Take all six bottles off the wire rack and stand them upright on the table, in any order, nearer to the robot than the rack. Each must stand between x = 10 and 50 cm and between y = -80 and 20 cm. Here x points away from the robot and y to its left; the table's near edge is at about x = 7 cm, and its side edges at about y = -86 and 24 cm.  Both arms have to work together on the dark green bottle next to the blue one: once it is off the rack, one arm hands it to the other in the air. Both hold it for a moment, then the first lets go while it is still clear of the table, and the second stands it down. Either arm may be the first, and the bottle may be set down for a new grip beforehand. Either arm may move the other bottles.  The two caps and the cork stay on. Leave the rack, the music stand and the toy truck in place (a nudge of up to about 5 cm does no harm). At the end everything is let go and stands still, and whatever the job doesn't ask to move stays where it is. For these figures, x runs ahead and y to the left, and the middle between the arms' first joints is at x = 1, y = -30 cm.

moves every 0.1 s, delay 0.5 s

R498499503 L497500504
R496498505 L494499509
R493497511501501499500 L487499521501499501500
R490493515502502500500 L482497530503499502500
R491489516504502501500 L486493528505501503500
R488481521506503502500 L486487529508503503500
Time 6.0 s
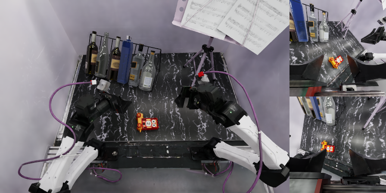C560 R542676348464558573592534518086 L469669345561522576578464448087

R487476526508504503500 L487482530511504504500
R484472530510505503500 L483477535513503504500
R487474527510505504500 L487475529513503504500
R486477528510505503500 L487473530514503505500
R484476530510506503500 L486473532515502506500
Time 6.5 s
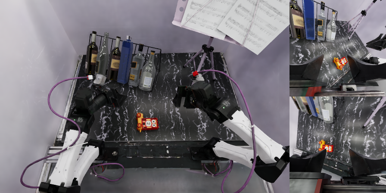C560 R539681351468565569594530516086 L460674356554530579582462458087

R481475534511506502500 L480472538516501507500
R483476530510505503500 L484473532515501506500
R484477529511506502500 L484475532515500506500
R484476531511507502500 L483475533515500507500
R481476535512507502500 L479474540516499508500
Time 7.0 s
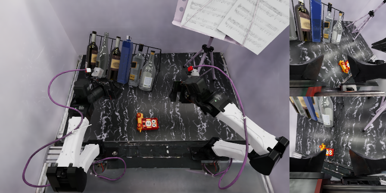C560 R534680359472563572595528513086 L453676369551531581585465460087

R484478530511506503500 L482475535514499507500
R485480529511507502500 L482476535514499508500
R485478530511507502500 L481475536515498508500
R481476535512508502500 L475476543516496509500
R485479530511507502500 L478478536514496508500
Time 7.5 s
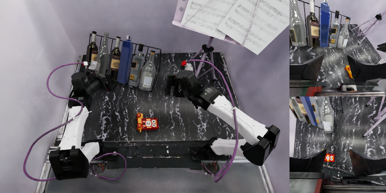C560 R529679368476561576596524510086 L446677380546529584588471462087

R486481529511507502487 L477479537514496509486
R486480530511507502487 L476476539515495510486
R483479534512508502490 L472476545515494511490
R484480530511507502500 L475478538514494509500
R485483529511507502488 L474480538513494509486
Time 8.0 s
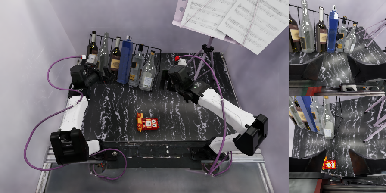C560 R524680377483558580598521506086 L440679393542528586590477464087

R486483529511507501488 L473479539514494510486
R484482533512507501491 L471478545514493510490
R486482528511506501500 L475479538513494509500
R486484528510506501491 L474480537513494509489
R486483529511507501491 L473479539514494510489
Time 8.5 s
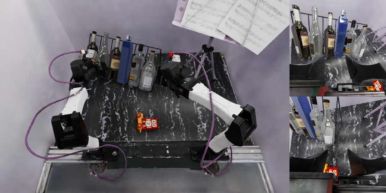C560 R520682386489554583598518501066 L433681406536526590593485467065

R484483533511507500494 L470479545514493510493
R487485527510506500500 L474480538513494509500
R488487527510506500500 L474481537512494509500
R488487527510506500500 L473480538512494509500
R485485532511507500500 L470480545513493510500
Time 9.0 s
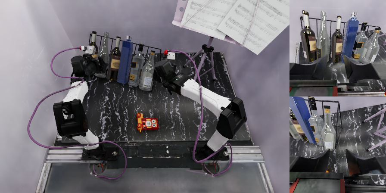C560 R515683395495550586599516496053 L426684419529523593596493472050

R488486527510506500500 L474481537512494509500
R489488527509506500500 L474485535511494508500
R490488527509506500500 L473484536511494508500
R487487532510506500500 L470482544512494509500
R491488527509505500500 L473482536511494508500
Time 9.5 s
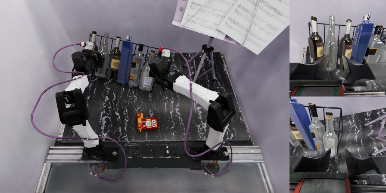C560 R511686404500547588599514493053 L419686432523520595597500476050

R494490523508505500500 L475484532510495507500
R496487519507505500500 L477483528509495507500
R495483519508505501500 L478483530509496507500
R496483517508505501500 L480489526507496506500
R498486514507504501500 L482492521506497505500
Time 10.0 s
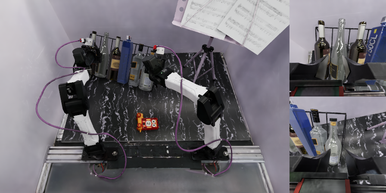C560 R505689412504543590599512490053 L412691445517517597598506482050

R499486513506504501500 L485492517505497505500
R499485513506504501500 L488494515504498504500
R500484513506504501500 L489498513503498504500
R501486512506504501500 L489501513502498503500
R502487511505504500500 L490503512501498503500
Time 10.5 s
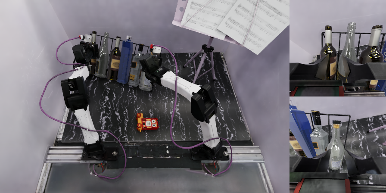C560 R503691416506542591599511488053 L406690454513512598598511486050

R501487512506504501500 L489505511500498502500
R502486511506504501500 L490506508
R503486510505504501500 L491507505498498501500
R503485509505504501500 L492507503498498501500
R503484509505504501500 L493507503497498501500
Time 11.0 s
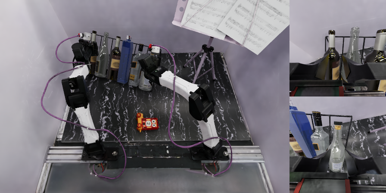C560 R502691418507541591599511488053 L405688459512508599598514487050

R504485508505504501500 L493507503497498501500
R505486507505503500500 L493507503498498501500
R505488506504503500500 L494507501
R504491505503502500500 L495506500
R502493504 L495506500
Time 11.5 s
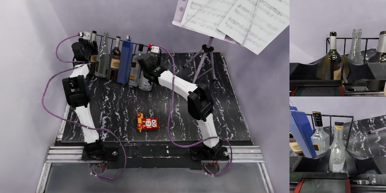C560 R501691419507540591599511488053 L404687460512507599598515487050

R501496503 L496506500
L496506500
R499502500 L498505500
R499502499 L499504500
R499502499 L499504499
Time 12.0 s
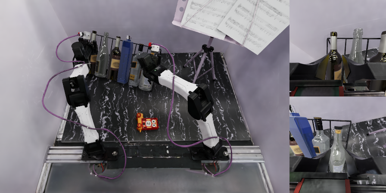C560 R502688421510536593598512485053 L403688461511507599598516488050

R499502499 L499504499
R499502499 L500504499
R499502499 L500504499
R499502499 L500504499
L500504499
L500504499
L500504499
L500504499
R500502503 L500503504
R500502507 L500502508
R501503518 L500500520500497502500
R502502527500501501500 L502498529502495504500
R503499524 L505496525503495505500
R504501521 L502496524503494505500
R503502515 L501496522503494505500
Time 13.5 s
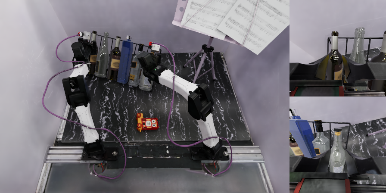C560 R502688421510536593598511485053 L402688461509508599598517489050

R500501514 L500495523503494505495
R500500500500500500500 L500500500500500500495
R500500500 L500500500
R500499497 L500502490
R500497498 L499500493
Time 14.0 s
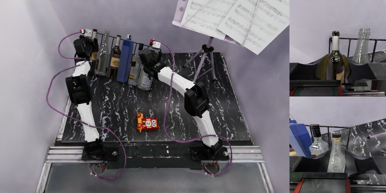C560 R503689431512535593598514483053 L402689469507508599598518492051

R499497498 L498501493
R499497498 L498501493
R499497498 L498501494
R499496498 L498500494
R499497499 L498497497498500500500
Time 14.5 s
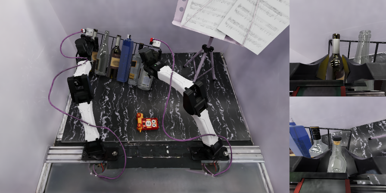C560 R503690432512535593598514482053 L402689471507505600598519492047

R500497500 L498495500
R500497503501500500500 L498493503499499501500
R500498504502501499500 L498492506500498502500
R500500506 L498493508500498502500
R500500508503501499500 L498493512503497503500
R501500509504502499500 L499493514504497504500
R502500510504502499500 L500493515505498504500
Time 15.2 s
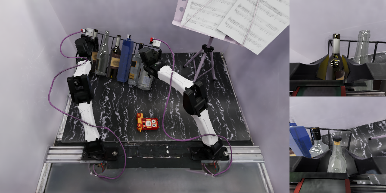C560 R503689432512534593597514483053 L403689471507507600598518492047

R502499510504502499500 L503494515505499504500
R502498511504502499500 L502495515505498504500
R502497511504502500500 L502495515506498504500
R503497510503502500500 L502496515506498504500
R504497509503501500500 L502496514506499504500
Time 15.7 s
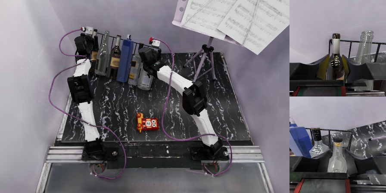C560 R503690434512533594598513482053 L402689472506510599598518492047

R505497509 L502497513505499504500
R505497508 L502497511505499503500
R505498508 L502497510505498503500
R504499507 L502497509505498503500
R504499506 L502496509505499503500
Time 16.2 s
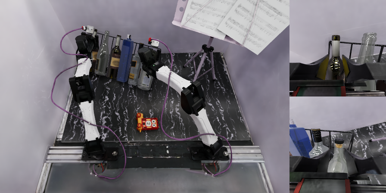C560 R502691435513531594598513482053 L402689475505510599598519493047

R504498506 L502496508505499503500
R504498506 L502496508505499503500
R504499505 L502496507505499503500
R502499504 L501496505504499503500
L501496504503499502500
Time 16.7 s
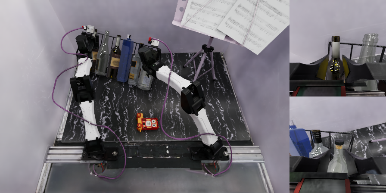C560 R502690436513531594598512482053 L402690476505510599598519493047

L501496503503500502500
L501496502
L501496501
L501497500
L501497500
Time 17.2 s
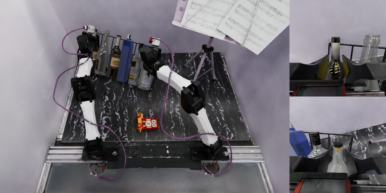C560 R503690438514530595597513482053 L402690478504508600598521494047

L501497500
L501497500
L501497500
L501497500
L501497500
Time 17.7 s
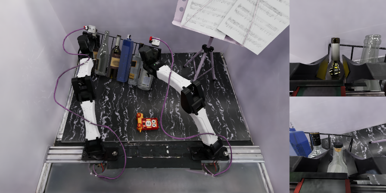C560 R503690438514529595597513482053 L402690478504506600597522495047

L501497500
L501497500
L501496501502501499500
L501494502
L501493503503501499500
L501493503503501499500
L501493503
L501492503
L501493502
L501493501
L501494500
L501494500
R500501499500500500460 L501494500500500498460
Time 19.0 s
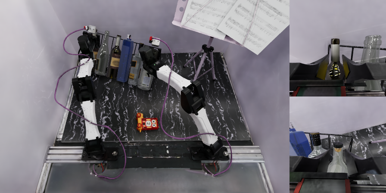C560 R503690438514529595597513482053 L403689479505504600597522495047

R500501499500501500460 L501494499500500498460
R501501499500501500460 L500497499499499499462
R500501500500500501469 L499501499499499499472
R501501500500500501469 L498500499499499499472
R500501500500500501469 L498500499499499499472
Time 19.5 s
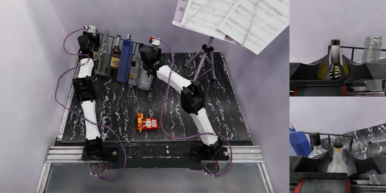C560 R503690438514529595597513482042 L403688480505503600597522494039

L498501499
hold
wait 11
R499498498500500500490 L499499498
R498495496501500499490 L499498498500499499490
R495485489503499498490 L498493495501499498490
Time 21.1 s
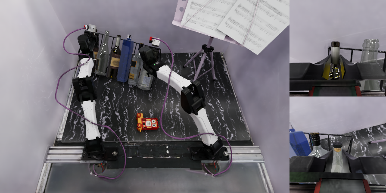C560 R504690438515529595597513481032 L403688480505502600597522494029

R494475482505499497490 L497489493502499498490
R489462471504498495490 L495479486503499496490
R485450462502497494490 L492469480503499495490
R480442452500496493490 L488454471502498493490
R477437447499495493490 L484441464501496492490
R482444458500496495490 L486447471503497495490
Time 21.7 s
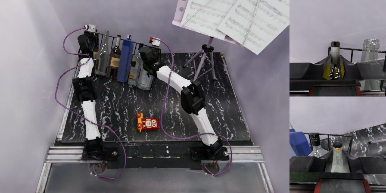C560 R504690437515528595597513481032 L403687480504502600597522495029

R485447460505497496490 L487444471506498496490
R488447461509498497490 L491440472511500498490
R492450468510498498490 L496443478513501500490
R491450468513498498490 L496439476517502500490
R492451471515499499490 L496435476521502500490
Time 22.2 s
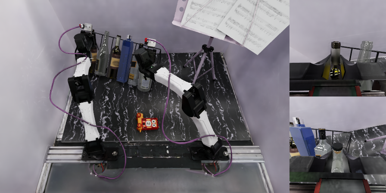C560 R498682425515529595599504483032 L399681471500509600599513499029

R492452466517501500490 L497433472524503501490
R489452459517501499490 L497430470527504502490
R492453466515502500490 L500433478526505503490
R498454463512502501490 L502433477526505505490
R506455461510503502490 L504433475527506506490
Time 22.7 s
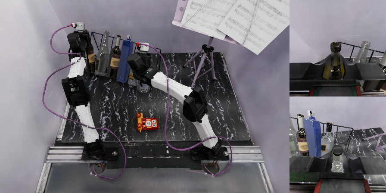C560 R493678414513524596599498487032 L395677462496509599600506504029

R513455465509504504490 L506433475526506507490
R525454466508504503490 L504433470526506507490
R536452469508505504490 L503433467526506507490
R541451475507506505490 L505434468526506508490
R546449478507507505490 L504434466524506508490
